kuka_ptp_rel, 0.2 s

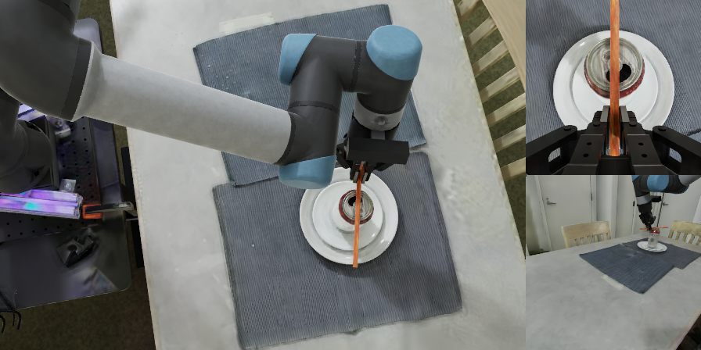R joints -198 -59 86 -119 -114 87, 651 -178 153, -10 -40 -91, -97 26 0, 8. Camera 439 -363 1132, 4 21 -98, 98 -18 0

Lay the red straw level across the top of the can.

PTP_REL {A1 0.18, A2 -0.26, A3 -0.37, A4 0.69, A5 -0.01, A6 0.20}
GRIP(48.4)
